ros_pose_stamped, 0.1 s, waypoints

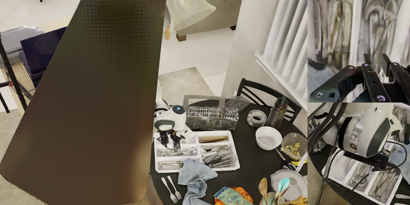R 433 367 86, 1 0 -100, -91 41 -1, 24. Camera 1317 -355 1668, -58 37 -72, 54 84 0
pose: {position: {x: 0.4326, y: 0.3675, z: 0.0863}, orientation: {x: -0.543, y: 0.840, z: -0.002, w: 0.002}}
gripper: {position: 0.0236}

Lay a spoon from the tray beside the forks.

pose: {position: {x: 0.4323, y: 0.3691, z: 0.0617}, orientation: {x: -0.542, y: 0.840, z: 0.001, w: 0.000}}
gripper: {position: 0.0228}
